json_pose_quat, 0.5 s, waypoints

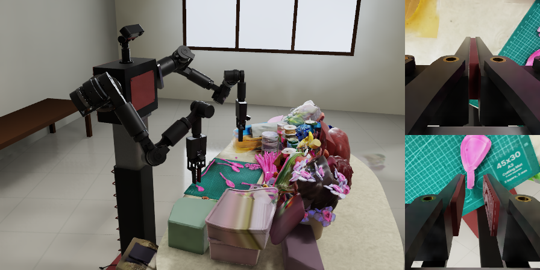R 330 -92 42, 0 -1 -100, -53 -85 1, 18. L 428 343 109, 1 0 -100, 50 -87 1, 0. Camera 939 -1677 888, -32 88 -34, 94 34 0
{"right": {"position": [0.330, -0.092, 0.042], "rotation": [0.005, 0.961, -0.276, 0.001], "gripper": 0.018}, "left": {"position": [0.428, 0.343, 0.109], "rotation": [0.002, 0.966, 0.258, 0.006], "gripper": 0.000}}

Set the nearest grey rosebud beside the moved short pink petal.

{"right": {"position": [0.512, -0.164, 0.080], "rotation": [0.028, 1.000, 0.013, -0.006], "gripper": 0.020}, "left": {"rotation": [0.002, 0.966, 0.259, 0.006]}}
